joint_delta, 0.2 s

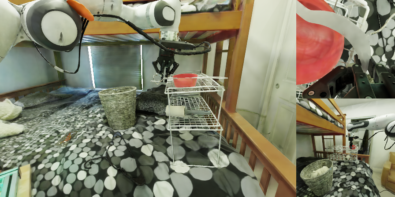R joints -6 40 17 -50 -8 86 -57, 716 43 385, -9 3 -100, -89 45 9, 17. Camera 226 -487 511, 57 77 -30, 80 -60 -1

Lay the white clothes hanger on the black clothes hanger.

R500499500501500498501483
